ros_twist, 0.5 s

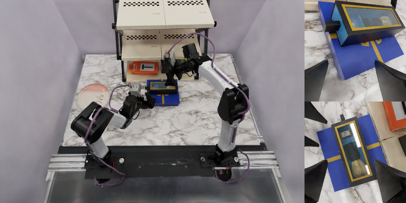R 422 -44 171, 20 76 -62, 95 -30 -6, 82. L 348 72 72, 84 -48 -26, -35 -84 42, 83. Camera -179 54 929, 51 -1 -86, -1 -100 0

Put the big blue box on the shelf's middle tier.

right_twist: {linear: {x: -0.062, y: -0.068, z: 0.027}, angular: {x: 0.52, y: 0.00, z: -0.77}}
right_gripper: {position: 0.083}
left_twist: {linear: {x: 0.002, y: 0.000, z: 0.004}, angular: {x: -0.01, y: -0.01, z: 0.01}}
left_gripper: {position: 0.083}
